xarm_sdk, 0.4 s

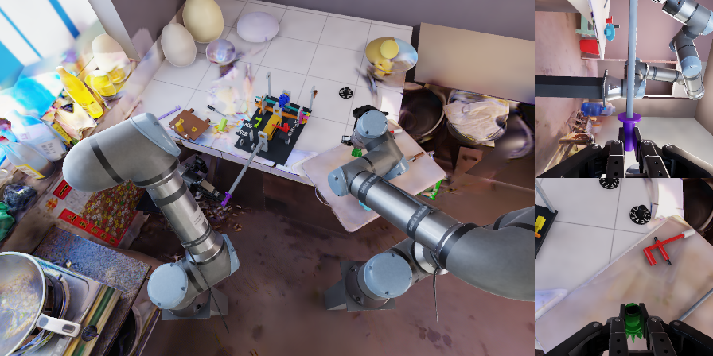R 476 -332 162, 38 -18 -91, -24 -97 9, 20. L 305 183 113, -53 -85 -1, 0 -1 100, 14. Camera -122 18 1068, 47 0 -89, -4 -100 -2
right.set_servo_cartesian([475.8, -331.6, 162.1, 174.1, -24.3, -11.6])
right.set_gripper_position(197)
left.set_servo_cartesian([305.1, 182.8, 113.0, 90.4, 0.2, -31.8])
left.set_gripper_position(139)

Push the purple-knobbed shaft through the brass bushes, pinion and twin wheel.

right.set_servo_cartesian([529.0, -249.3, 182.0, 161.2, -19.8, 23.8])
right.set_gripper_position(0)
left.set_servo_cartesian([305.2, 182.9, 113.0, 90.4, 0.1, -31.7])
left.set_gripper_position(0)
